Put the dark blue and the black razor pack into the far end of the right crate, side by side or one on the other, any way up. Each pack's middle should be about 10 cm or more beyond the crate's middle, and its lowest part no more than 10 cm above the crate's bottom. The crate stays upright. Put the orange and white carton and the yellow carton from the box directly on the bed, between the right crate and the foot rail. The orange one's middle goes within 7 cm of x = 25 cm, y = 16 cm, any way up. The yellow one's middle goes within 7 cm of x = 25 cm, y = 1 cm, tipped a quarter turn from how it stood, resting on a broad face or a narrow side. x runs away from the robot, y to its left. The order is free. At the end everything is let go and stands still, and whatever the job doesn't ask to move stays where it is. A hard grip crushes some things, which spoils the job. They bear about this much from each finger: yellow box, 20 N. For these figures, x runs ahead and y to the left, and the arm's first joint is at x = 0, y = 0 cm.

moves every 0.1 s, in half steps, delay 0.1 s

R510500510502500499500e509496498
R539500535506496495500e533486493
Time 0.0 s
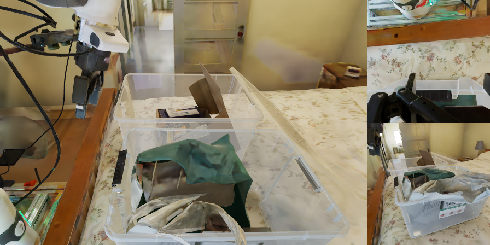C534 R440581387475595482497517598088e349513352

R583502576513494487500e574474489
R631504625522494482500e622464491
R669512674526494478500e667460502
R695526715531496477500e706464528
R648526665521500488500e667476531
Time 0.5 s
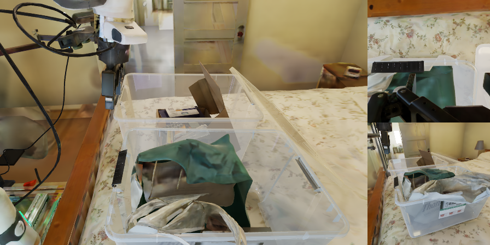C534 R456582405489599493494506600088e360510351

R651542684520502486500e676492557
R654558707520504484500e677510583
R622542664516504485500e634514569
R617558684513504484500e636528590
R612570693513504481500e626542603
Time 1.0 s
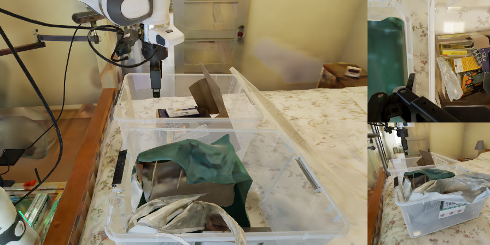C534 R480592439499600509493491599088e388508360

R606576702516504479500e615552615
R587578685513504481500e597556612
R565562636507504486500e569548591
R548532577502502490500e543534558
R536504535499502493500
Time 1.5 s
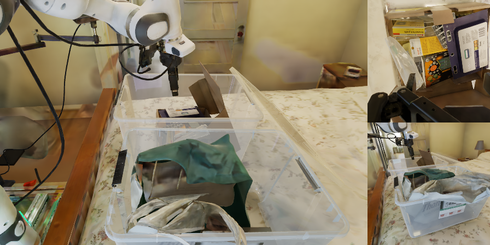C534 R492606471508598518493483598088e404515375

R529486510499502493500
R523482502499504496500
R516486500
R512492498
R509496498
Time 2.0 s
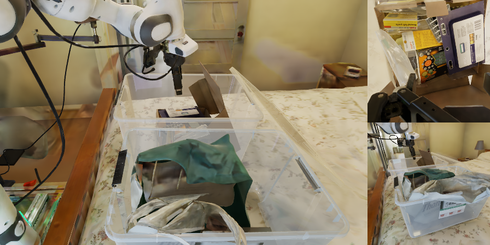C534 R496606474511598519494482598088e407517378

R504500499
hold
hold
hold
hold
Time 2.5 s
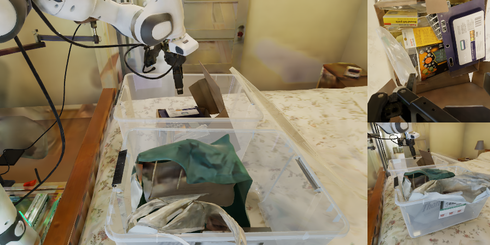C534 R497606474512598518494483598088e407517379

hold
hold
hold
hold
hold
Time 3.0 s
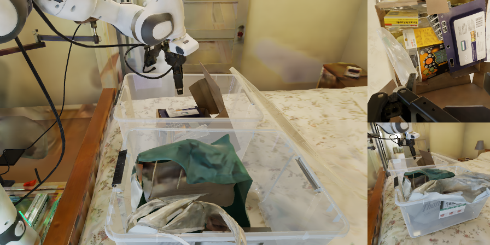C534 R497606474511598517494483598088e407517379

hold
R504512507504498499484
R509526514510496497484
R521558532521492494487
R532588549531490490500
R542620561541486490500
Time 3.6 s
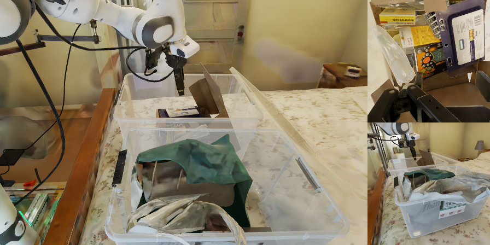C534 R498609476512597521493480598072e409519380

R548638564547484488500
R552642566548484486500
R554638562547486485500
R550616555543490486500
R548596549538492487500
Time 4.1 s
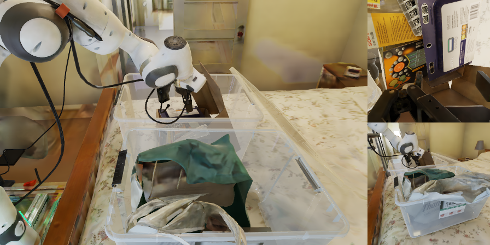C534 R505634489514587547482456588072e421528386

R543562540531494487500
R539540532525498490500
R532516520516500492500
R523502512512502493500
R518492506508504494500
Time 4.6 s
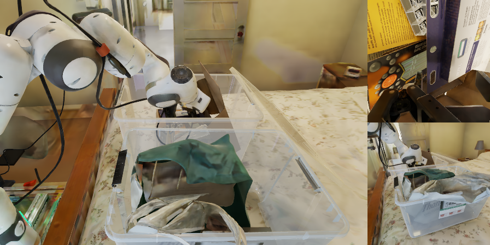C534 R510647495514579559476445580072e434539385

R513490503506504492500
R512492498505504493500
R510494497505504493500
R508498494
R504502492
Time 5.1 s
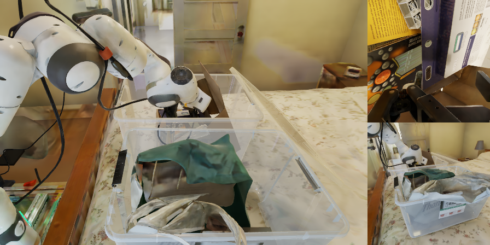C534 R511646496515578561476443578072e435540385

R501502492
R496502493
R493500495
R493500498
R495498497
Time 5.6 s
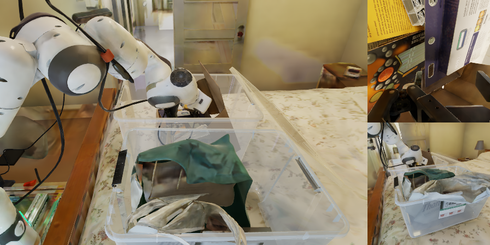C534 R512646495517577562476442578072e436540385

R497498497
R497496497
R499496498
R499496498
R499496498
R497496497
R497498497
hold
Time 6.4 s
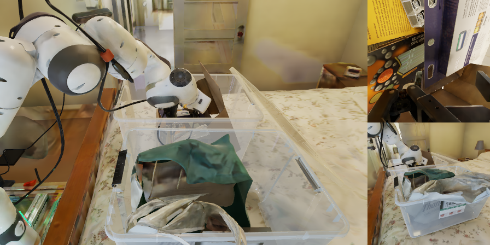C534 R512646495517577562475443578072e435540385

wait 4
R506514511
R509528521
R512544534
R517560549
R520562556
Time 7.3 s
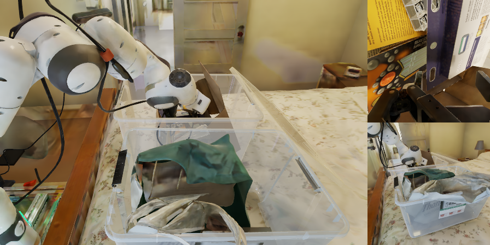C534 R511648496517577561475443579072e435541385

R526558557
R525542547
R526528535
R526514525500502497486
R522504518500502497486
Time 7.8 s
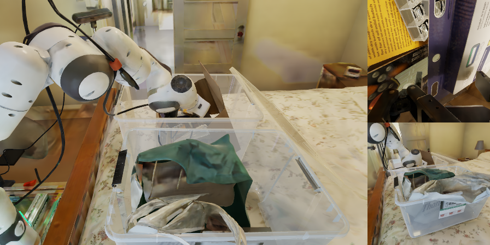C534 R511655500516577561476443578071e437547389

R520492512506502501460
R517484504513502503460
R515472503518502506460
R514462504522500505460
R506462508522500505460
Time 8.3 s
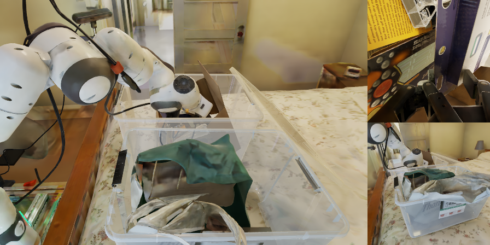C534 R514651499516575564478439576040e439547386

R500468510522498505463
R498476510517500504472
R498482510513500503488
R499490506507500502491
R501496504503500500492
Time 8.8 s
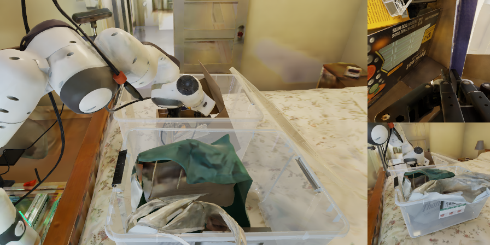C534 R514642500514568572480430569007e443545379

R500488510502500499493
R498478517502500499494
R496468524500500500494
R494464531
R494462515
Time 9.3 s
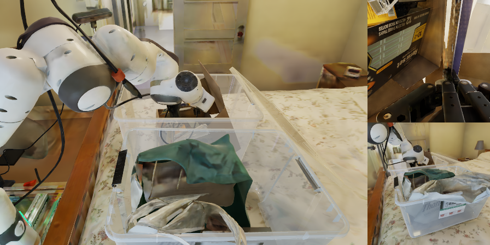C534 R514638502514567573479430568003e442544378

R494458499
R492430471
R484408446
R473382423494496502497
R463364411491494502497
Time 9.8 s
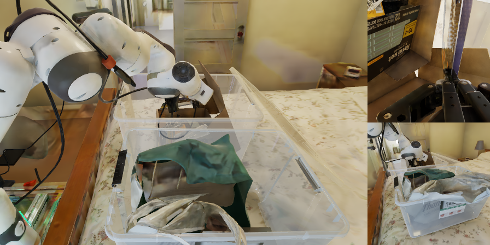C534 R513629500516566573479430568003e436537377

R456348402478486495497
R448342395466480489497
R448336390449472482497
R449334384440470477497
R458338376436466472497
